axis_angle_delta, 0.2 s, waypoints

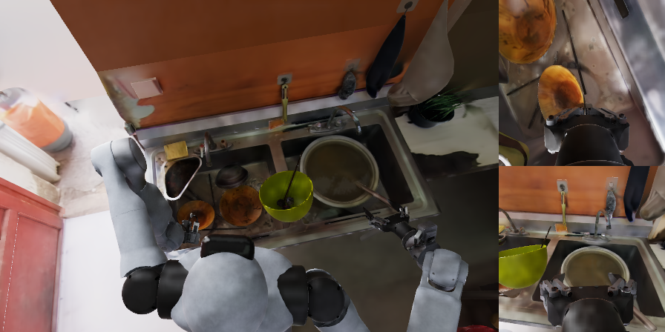R 297 -462 416, 77 28 -58, 35 -94 2, 90. L 256 235 91, 28 -3 -96, -94 18 -28, 3. Camera -19 -43 1409, 41 2 -91, 3 -100 -1

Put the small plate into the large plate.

left position: -0.3 0.2 1.5; rotation: -0.01 -1.00 0.06 1.1; gripper: 0.0
